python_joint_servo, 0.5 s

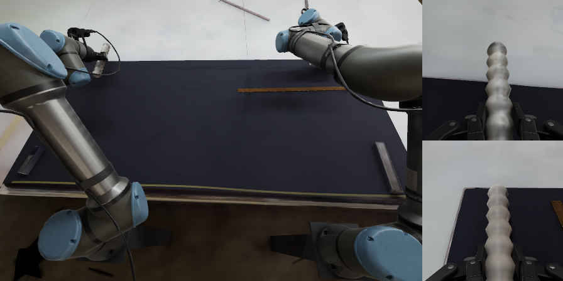R joints -78 -142 -60 -78 46 105, 812 -553 71, 1 -73 -68, -100 -1 1, 39. L joints -60 -130 -90 -13 75 19, 805 632 104, 66 5 -75, 9 -100 1, 39. Camera 13 -8 726, 47 7 -88, 5 -100 -5
right.servo_j([-1.362, -2.485, -1.051, -1.360, 0.794, 1.832])
right.gripper.move(0.039)
left.servo_j([-1.043, -2.265, -1.563, -0.226, 1.302, 0.339])
left.gripper.move(0.039)

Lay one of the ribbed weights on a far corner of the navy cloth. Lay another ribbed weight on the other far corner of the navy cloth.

right.servo_j([-1.360, -2.513, -1.070, -1.310, 0.793, 1.834])
right.gripper.move(0.000)
left.servo_j([-0.773, -2.231, -1.598, -0.330, 1.101, 0.637])
left.gripper.move(0.000)
